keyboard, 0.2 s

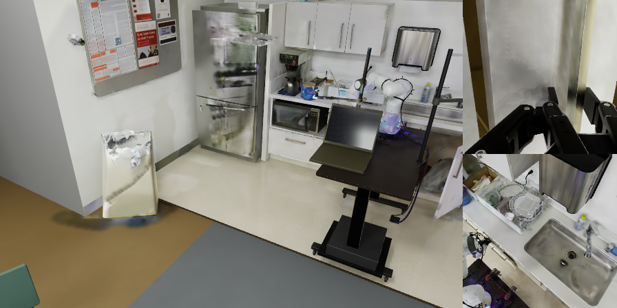R 1134 1452 3313, 40 62 68, -31 79 -53, 32. Camera 1180, 0 46 89, 100 0 0

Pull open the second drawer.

> x1
